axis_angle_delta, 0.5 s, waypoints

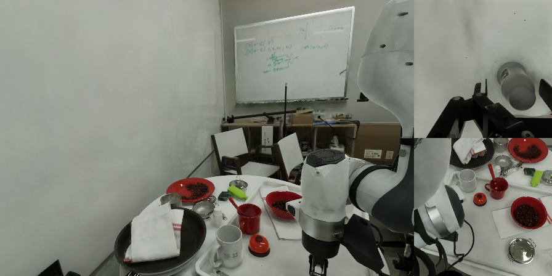R 411 122 53, -1 -2 -100, -6 100 -2, 63. Camera 397 580 546, 55 -80 -25, -83 -55 -6

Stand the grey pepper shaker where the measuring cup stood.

position: 0.3 0.5 -0.4; rotation: 0.82 -0.53 -0.22 1.4; gripper: 6.3
